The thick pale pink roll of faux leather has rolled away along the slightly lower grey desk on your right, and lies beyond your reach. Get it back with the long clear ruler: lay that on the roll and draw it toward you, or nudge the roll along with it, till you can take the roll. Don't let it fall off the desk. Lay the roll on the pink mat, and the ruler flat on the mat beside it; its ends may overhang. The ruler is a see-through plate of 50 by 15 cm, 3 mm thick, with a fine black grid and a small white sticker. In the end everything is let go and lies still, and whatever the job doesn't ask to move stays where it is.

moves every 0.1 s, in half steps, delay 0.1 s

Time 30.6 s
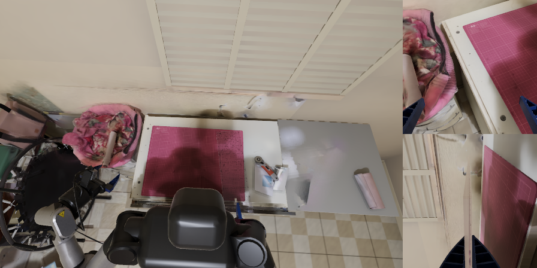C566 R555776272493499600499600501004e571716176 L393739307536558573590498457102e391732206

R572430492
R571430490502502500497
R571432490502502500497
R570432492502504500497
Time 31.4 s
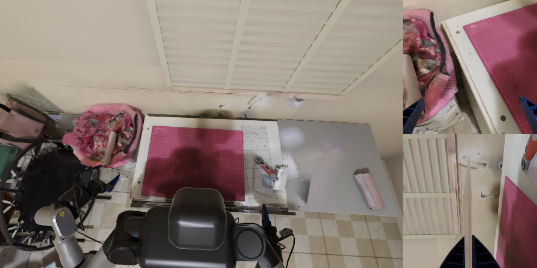C566 R580753269498498600499600502004e582692176 L393739307536558573590498457102e391732206

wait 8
R504502501500502498497e500502500
R521510505499506496497e502508502
R544522510497510492497e507516505
R567534517496514488497e513526508
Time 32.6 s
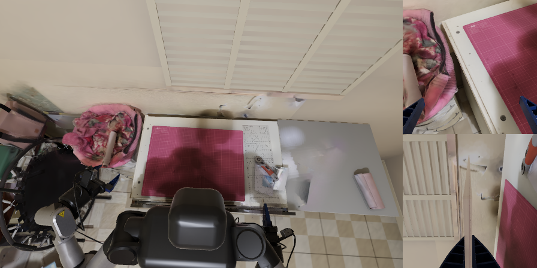C566 R583753270500498600501600502004e582693177 L393739307536558573590498457102e391732206

R590540521496518484497e518534514
R609544527495522480497e521542517
R628546530493526479497e523546521
R644544534495530479497e526550527
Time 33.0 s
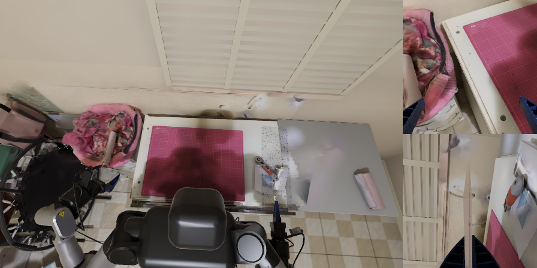C566 R603762274515501599512599497004e586700179 L393739307536558573590498457102e391732206

R659538536495534479497e529554534
R671530536495538479497e530556540
R678520533497540480497e531556546
R684512528497542482497e530556552
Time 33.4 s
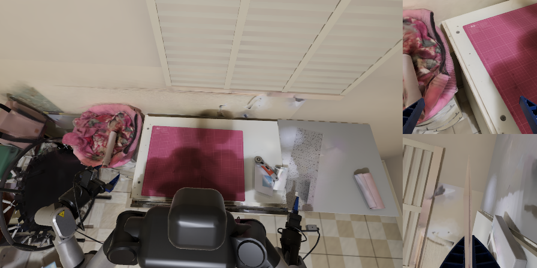C566 R636769280541502591524596488004e591710186 L393739307536558573590498457102e391732206

R683504524498544486497e530554556
R680494519501546490497e529550563
R672488514503546493497e528546567
R661486507506546499497e526542571
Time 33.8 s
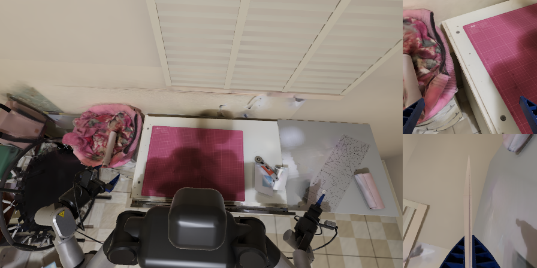C566 R673771283568499573525594478004e597720197 L393739307536558573590498457102e391732206

R646486501509544505497e524536571
R629486498511542508497e522530572
R615490498512538510497e518526572
R597494498514534514497e516520570
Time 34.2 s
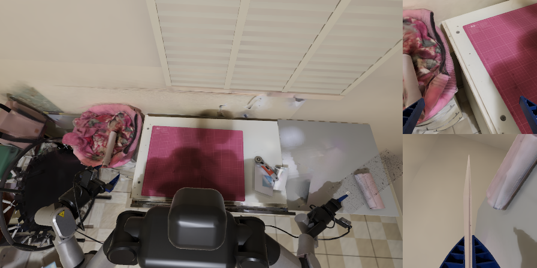C566 R702770282588500548513596477004e601727211 L393739307536558573590498457102e391732206

R581496499516532516497e514514567
R565500501517526518497e513508561
R553502505517522518497e510506555
R541504504514518516497e507504549
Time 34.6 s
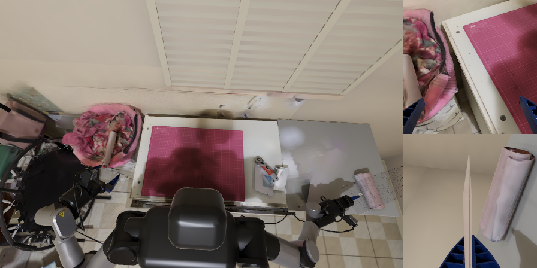C566 R717771280596508528496599487004e604730223 L393739307536558573590498457102e391732206

R531504508514514514497e506500544
R523504507512512510497e505498536
R515502506507508507497e504498526
R509500507505504505497e502498514
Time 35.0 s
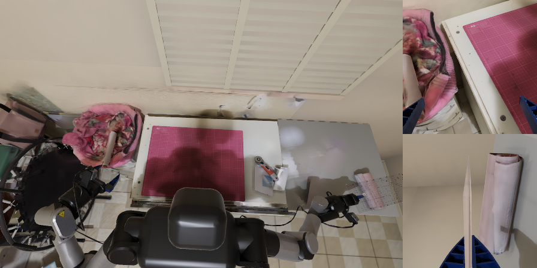C566 R723772281597514520486599497004e605731231 L393739307536558573590498457102e391732206

R505498503e501498506
R502496502
R502498500
hold
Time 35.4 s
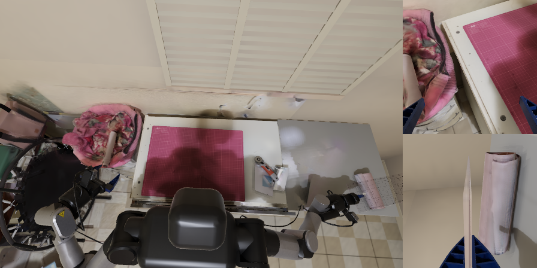C566 R724772281597516519484599499004e605731233 L393739307536558573590498457102e391732206

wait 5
R500512502
R500524502
R498536500498500500497
R498540498
R498538498
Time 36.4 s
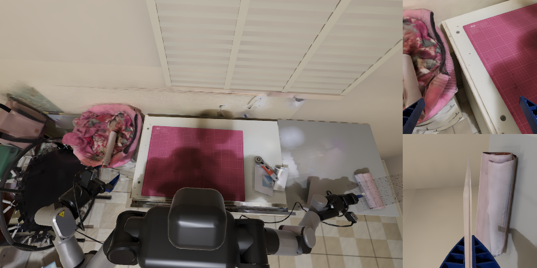C566 R724776282597515519485599499004e604732237 L393739307536558573590498457102e391732206

R496526501
R484512500
R473506498
R467508495
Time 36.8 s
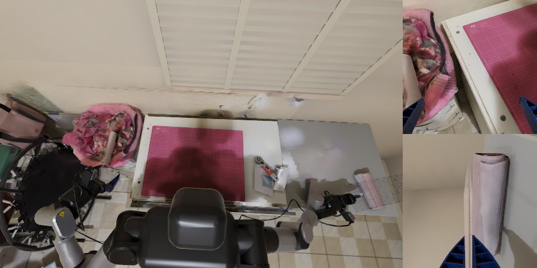C566 R723778281597515518485599498004e603733239 L393739307536558573590498457102e391732206

R465508495
R465510495500496502497
R465510495
R465512493
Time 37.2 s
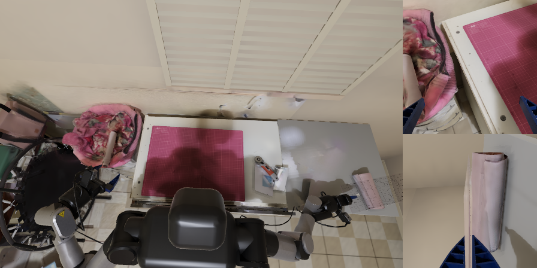C566 R717777281597514519486599499004e602734229 L393739307536558573590498457102e391732206

R465512495
R465512495
R465510493
R463510493
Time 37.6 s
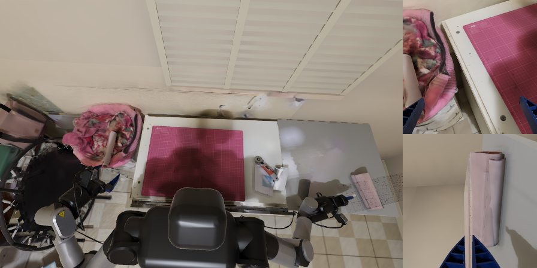C566 R712777280597514520486599499004e601735223 L393739307536558573590498457102e391732206

R465512493
R465512493
R465512493
R465510493
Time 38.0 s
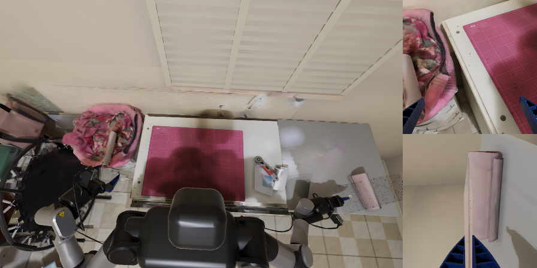C566 R706777279597514520486599499004e599735218 L393739307536558573590498457102e391732206

R467510493
R467510493498498502498
R464510491
R464510491
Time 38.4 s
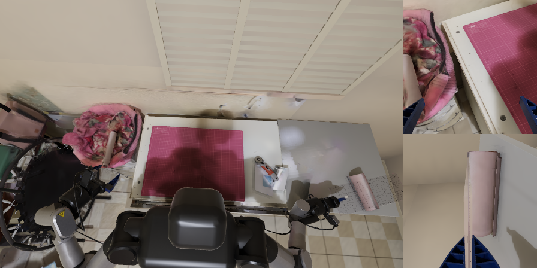C566 R700776278597514520486599498004e597735213 L393739307536558573590498457102e391732206

R465510493
R465510493
R465510493
R464510491
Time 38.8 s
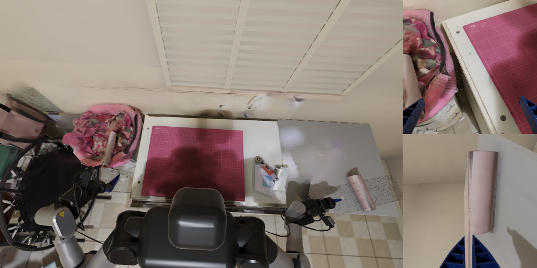C566 R694776277597514521486599498004e595735210 L393739307536558573590498457102e391732206

R466510491
R466510491
R464510491
R464510491
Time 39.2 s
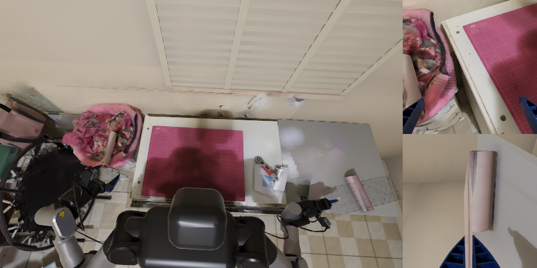C566 R688776276597514521486599498004e593735206 L393739307536558573590498457102e391732206

R464510491
R464510491498498502498
R464510491
R465510493
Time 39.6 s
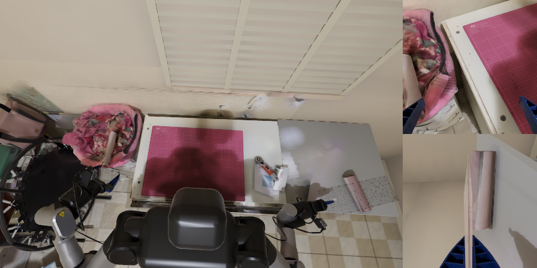C566 R682775274597514521486599498004e590735203 L393739307536558573590498457102e391732206

R465510493
R464508491
R466508491
R466506491
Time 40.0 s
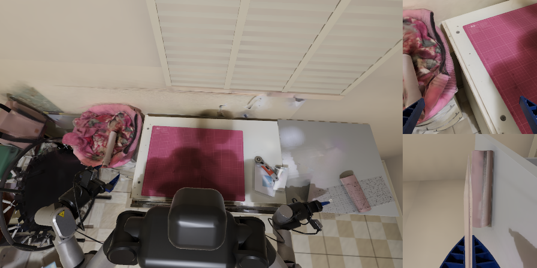C566 R676775273597514521486599498004e588736200 L393739307536558573590498457102e391732206

R466506491
R464508491
R464510491498498502497
R464510491
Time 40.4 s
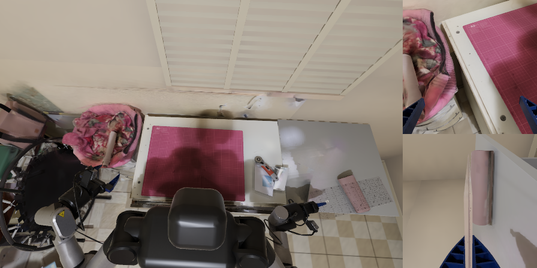C566 R671775272597514521487599498004e585736198 L393739307536558573590498457102e391732206

R466510491
R464510491
R464510489
R464510489
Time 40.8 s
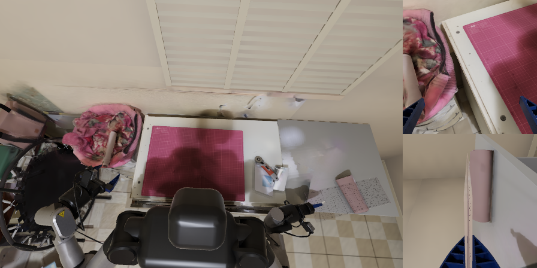C566 R665774271597513522487599497004e582736195 L393739307536558573590498457102e391732206

R464510491
R464510491
R466510489
R466510489
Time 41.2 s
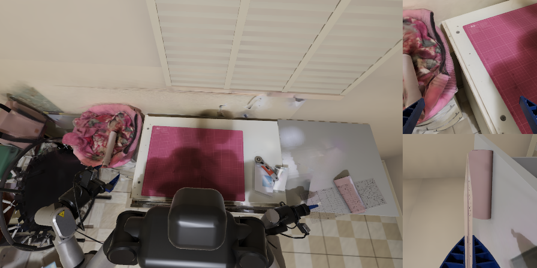C566 R659774269597513522487599497004e579736193 L393739307536558573590498457102e391732206

R464508491e463508483
R464508491498498502497e459508484
R466508489
R466508489
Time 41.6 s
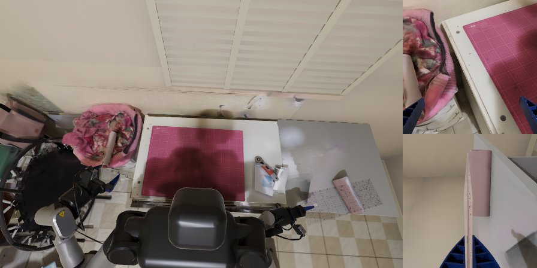C566 R653774268596513523487599497004e574737191 L393739307536558573590498457102e391732206

R466508491
R466506491
R466506491e462504487
R477508493e466504491
